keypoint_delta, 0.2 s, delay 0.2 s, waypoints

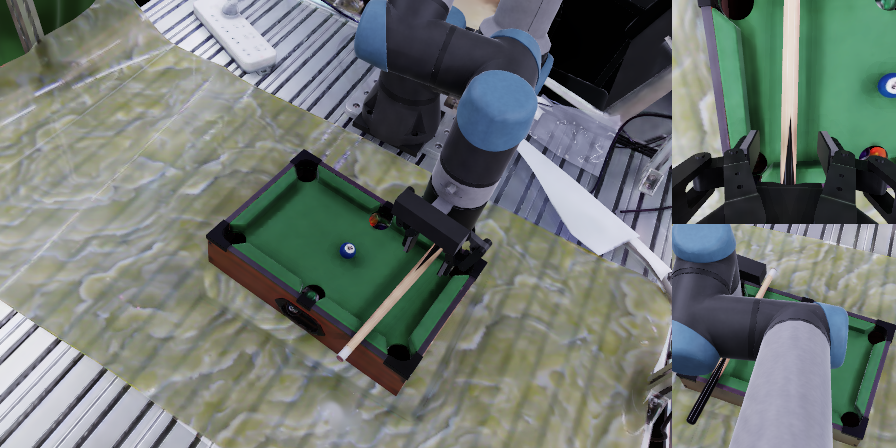R 222 667 456, 0 100 0, -78 0 63, 50. Camera 778, 11 80 59, 99 -13 0

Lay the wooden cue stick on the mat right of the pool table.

R499522500469500525531500475
